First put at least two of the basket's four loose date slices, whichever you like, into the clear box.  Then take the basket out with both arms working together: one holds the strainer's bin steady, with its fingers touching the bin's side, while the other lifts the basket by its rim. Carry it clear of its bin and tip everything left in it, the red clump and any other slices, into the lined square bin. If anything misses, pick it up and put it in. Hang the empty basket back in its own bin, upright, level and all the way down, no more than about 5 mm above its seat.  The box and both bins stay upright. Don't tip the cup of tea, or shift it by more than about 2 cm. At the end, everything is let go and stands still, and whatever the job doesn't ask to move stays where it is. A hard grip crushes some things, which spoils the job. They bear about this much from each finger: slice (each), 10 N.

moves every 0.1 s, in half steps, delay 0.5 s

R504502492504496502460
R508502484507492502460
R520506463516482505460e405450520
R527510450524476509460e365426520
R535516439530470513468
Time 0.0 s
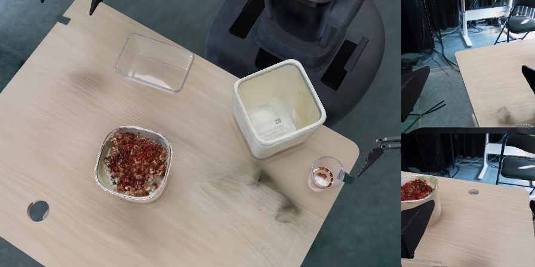C572 R434711382472528408404500529099e505719520 L577715293430529435432501574099e667725417

R537516435531468512481
R534512432531468512493e327372462
R533512433532468513500e331334446
R531518437532468513500
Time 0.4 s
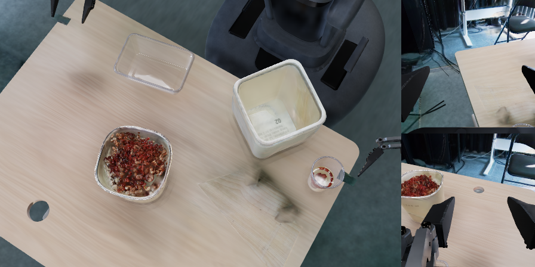C572 R438712375481537409402494518046e490711520 L577715293430529435432501574099e667725417

R528518437532470513500
R524518438534470515500e420166345
R519524441538470517500e467214315
R524524435536468518500e496308306
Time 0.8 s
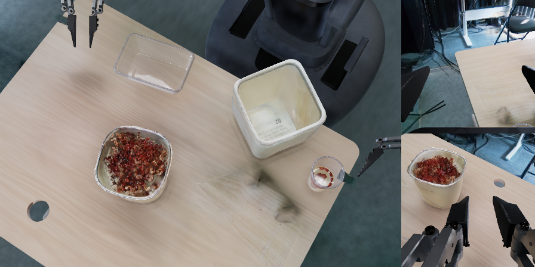C572 R446715362498555417401485492027e459684512 L577715293430529435432501574098e667725417

R528518430532466516500
R529516429530468513500
R527514425530470513500
R527520423530470513500
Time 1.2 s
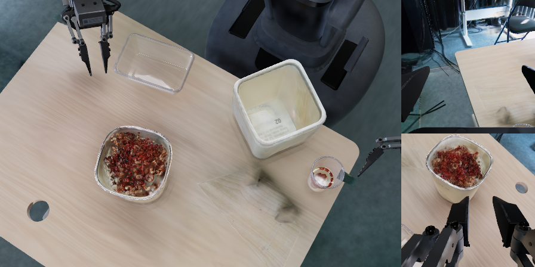C572 R454717349510573432407482467027e441638487 L577715293430529435432501574098e667725417

R528524420530470513500
R530536416530470513500e570496326
R532544412528470514500e577520328
R524546422522476513500
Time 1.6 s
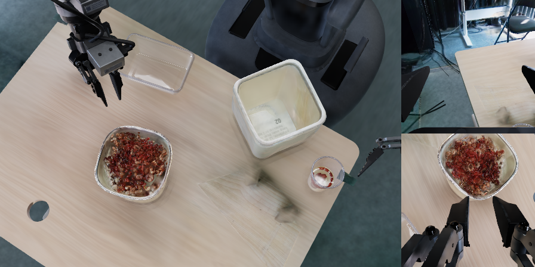C572 R461722336516588454420484441027e445613450 L577715293430529435432501574098e667725417

R519542431517482510500
R510528453511488504500
R506518468507492502500e510540460
R498506484e496524485
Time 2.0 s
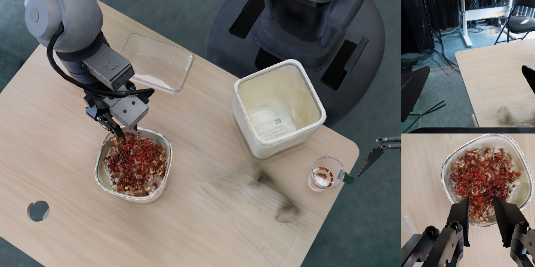C572 R469729322516597479438494422027e456611418 L577715293430529435432501574098e667725417

R506502491
hold
hold
hold
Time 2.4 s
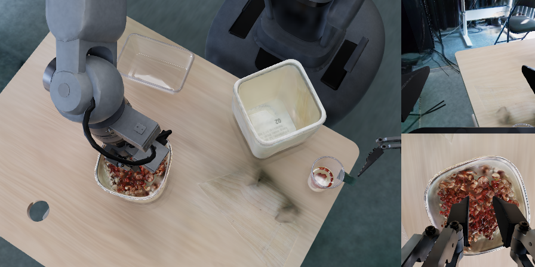C572 R472736313513599491446499416027e465618400 L577715293430529435432501574098e667725417

R502508499
R503518498
R506536495
R508548494
R509548496e482540493
R508540497e480538497
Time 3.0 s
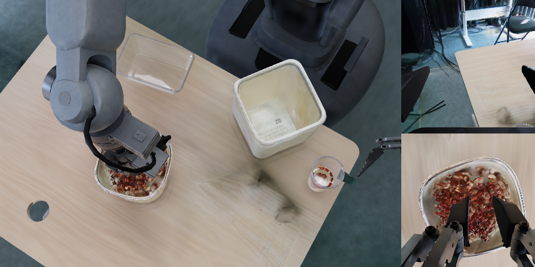C572 R472736312513599491446499416027e464621398 L577715293430529435432501574098e667725417

R508528494
R504522495
R500514497
R502508499
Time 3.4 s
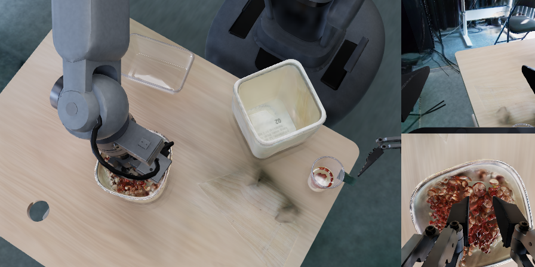C572 R473745311512599491447499415027e463625397 L577715293430529435432501574098e667725417

Re491510504
Re491508504
R502500499499500498495
R500500500500500500495
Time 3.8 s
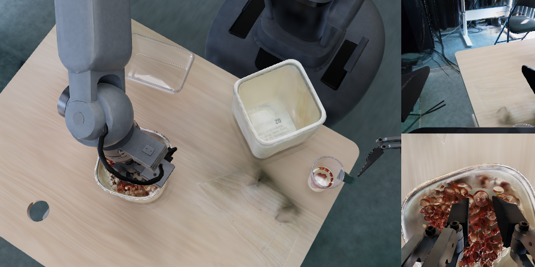C572 R474749310513599491446500416027e462630396 L577715293430529435432501574098e667725417

R498500501500500500495
R498500501500500500495
R500500500500500500495
R500500500500500500495
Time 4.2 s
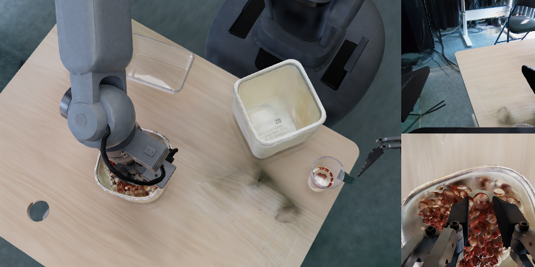C572 R475750310513599491446499416026e461631396 L577715293430529435432501574098e667725417

R498500501500500500495
hold
hold
hold
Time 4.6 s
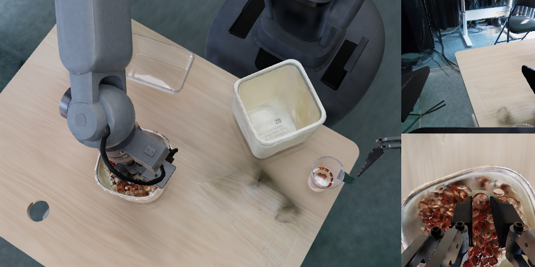C572 R475750310513599491446499416019e461631396 L577715293430529435432501574098e667725417

hold
R500492500
R500484500
R497456500
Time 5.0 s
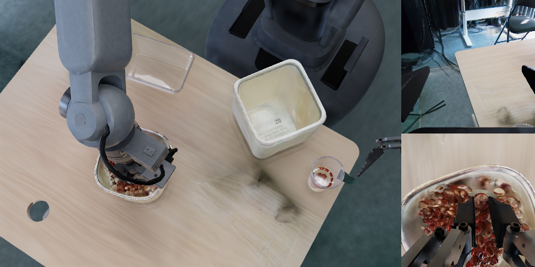C572 R475750310513599491446499416017e461630396 L577715293430529435432501574098e667725417

R497432500
R496434498
R499450498
R501478502
R500492500e492502506
R501500502e492506503
R506500501
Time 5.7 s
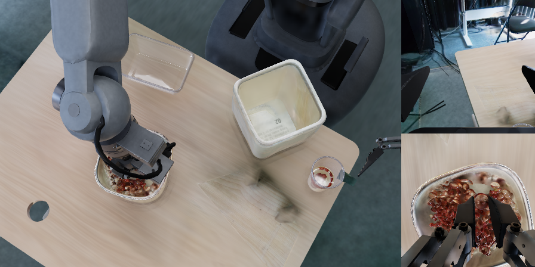C572 R474739310513599491447499416017e461626398 L577715293430529435432501574098e667725417

R506500501
hold
hold
hold
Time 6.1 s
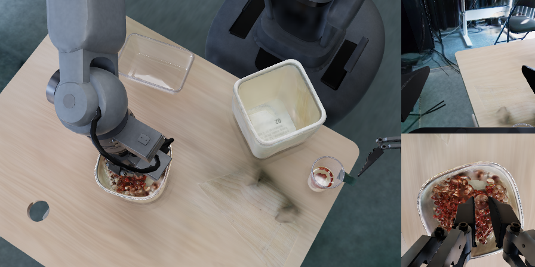C572 R473736311513599491446499416017e461624400 L577715293430529435432501574098e667725417

R502500513500504500500
R503500528500506500500
R504500566501514502500
R508502594501520502500
R515506621503522500500
R519506630502522499500e474450589
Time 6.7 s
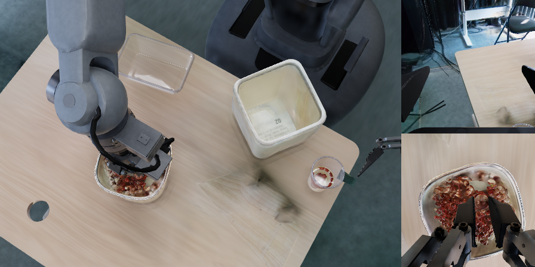C572 R474736311513599491445499416017e459624402 L577715293430529435432501574098e667725417

R520506635503522498500e484448592
R510508637504522502500
R510510637504524502500
R516508635503524500500e514446582
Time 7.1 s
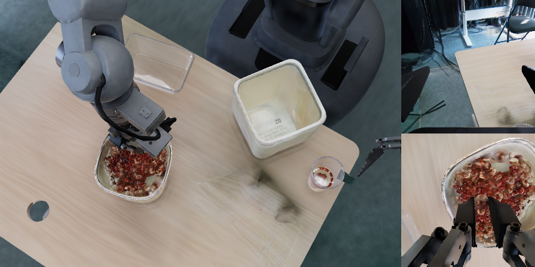C572 R474737327510599489434498425017e453618414 L577715293430529435432501574098e667725417

R512518630504524502500e510458574
R507530627504524502500
R510562597504516499500
R510586567503510498500e495514476
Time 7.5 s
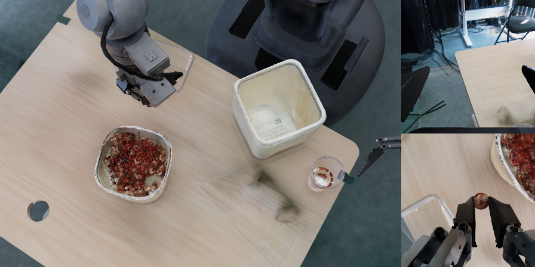C572 R476737352508599487421498439017e449610432 L577715293430529435432501574098e667725417

R507602537503506498500e502518432
R499606523
R499598508
R498588504e498546427
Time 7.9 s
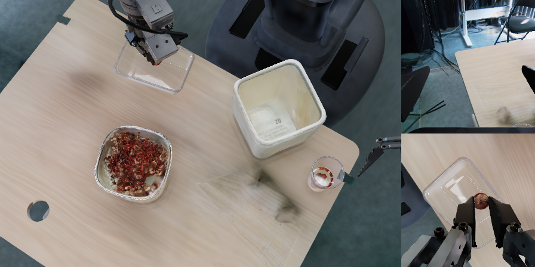C572 R478744375504599487412498452017e449607442 L577715293430529435432501574098e667725417

R497564500e508528440
R494546505
R493528500
R496518501
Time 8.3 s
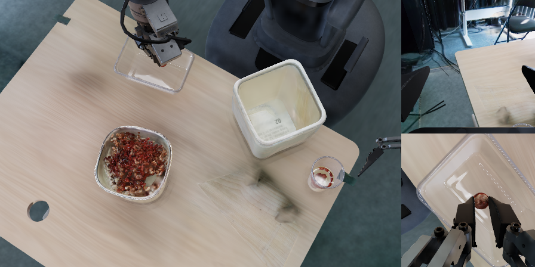C572 R479763379505599489411499454017e447612433 L577715293430529435432501574098e667725417

R496508498
R496504498e507496490
R498502497e508494491
hold
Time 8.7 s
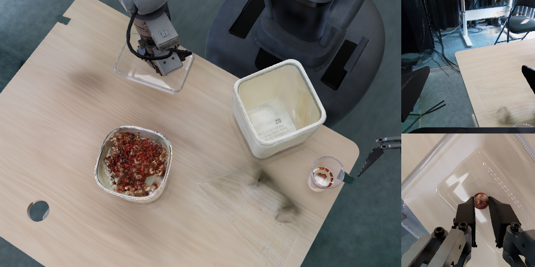C572 R479773380505599489411500454017e447618424 L577715293430529435432501574098e667725417

hold
R496500498
hold
hold
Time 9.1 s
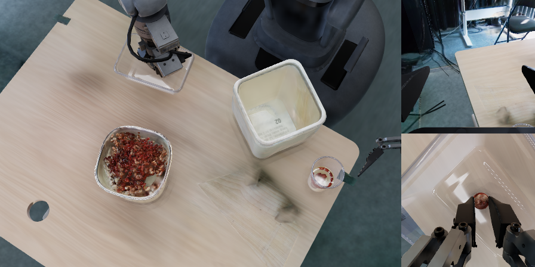C572 R479775379505599489411499454017e447619422 L577715293430529435432501574098e667725417

hold
hold
R500500500500500500506
R500500500500500500506
R500500500500500500505
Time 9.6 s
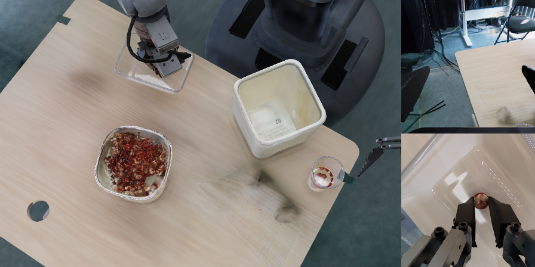C572 R479775379505599489411499454017e448619422 L577715293430529435432501574098e667725417

hold
hold
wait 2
R500484500
R500468500
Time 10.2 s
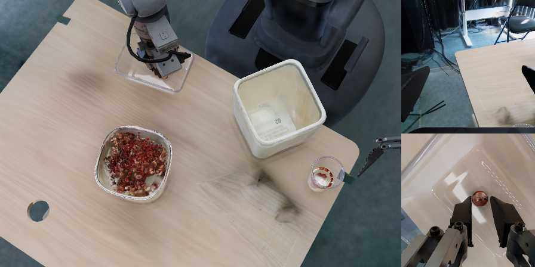C572 R479775379505599489411499454022e448618422 L577715293430529435432501574098e667725417

R501432502
R501404504
R502382499e549404566
R500374497e564400567
R492384466498492501500
R487400435497488502500
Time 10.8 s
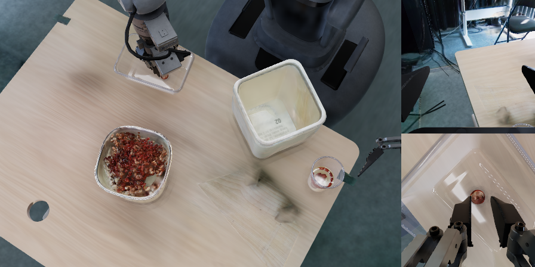C572 R478768379505599489411499454023e451612427 L577715293430529435432501574098e667725417

R480436395497484502500e552472456
R476468373496480501500e544494415
R472488364497478502500
R473492363497480500500
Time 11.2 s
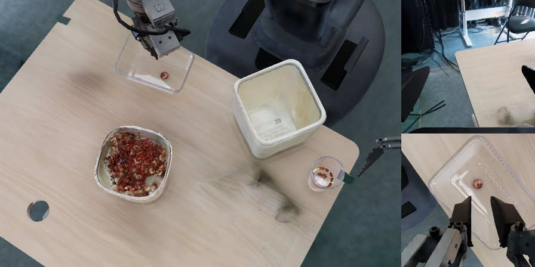C572 R479744378507599490412501452023e460597435 L577715293430529435432501574098e667725417

R476494361496480498500
R475494362496480501500
R477494365496480501500
R479494364494480499500e486576428
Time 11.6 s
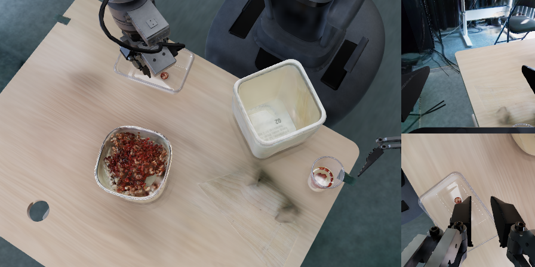C572 R475736356508599490420500441023e467595426 L577715293430529435432501574098e667725417

R477500385496484501500e478580444
R486504404496490498500
R494512445497494500500
R497520475
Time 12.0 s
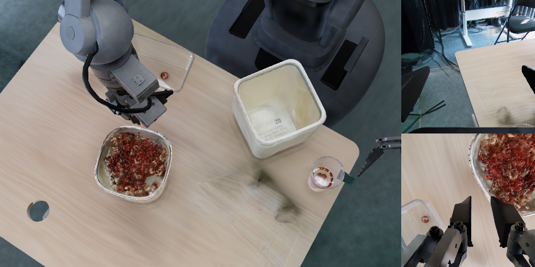C572 R472735330510599490430500429023e469604409 L577715293430529435432501574098e667725417

R499516496e480522500
R502508499e481516504
R505500496
hold
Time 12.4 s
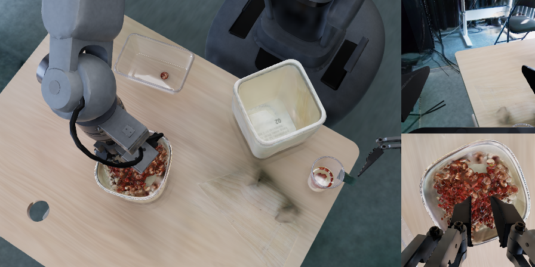C572 R468736312511599489437499422023e468616399 L577715293430529435432501574098e667725417

hold
hold
hold
R500512500
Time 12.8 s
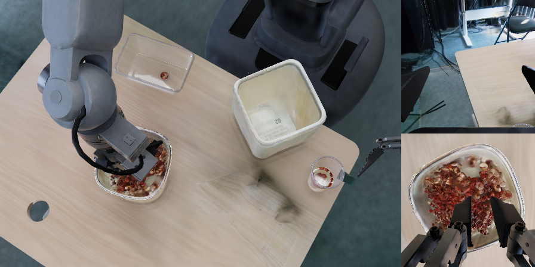C572 R468737311511599489437498422023e466619398 L577715293430529435432501574098e667725417

R502522499
R503538498
R505546494e481540492
R508542494e479540495
R509530496
R504516495
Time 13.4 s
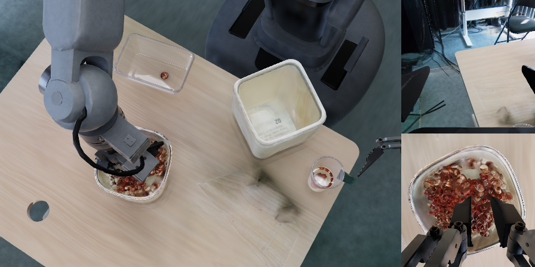C572 R468740312511599489437499422023e465621398 L577715293430529435432501574098e667725417

R500510497
R500504497
hold
R500500497499500498495
